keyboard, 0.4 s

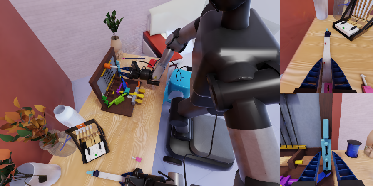R -157 660 664, -97 -1 23, 23 0 97, 34. L -95 757 -33, -85 50 13, 16 0 99, 24. Camera 796, -1 83 56, 100 1 0

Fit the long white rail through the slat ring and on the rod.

R> d43 f1 s11 x1 L> x1
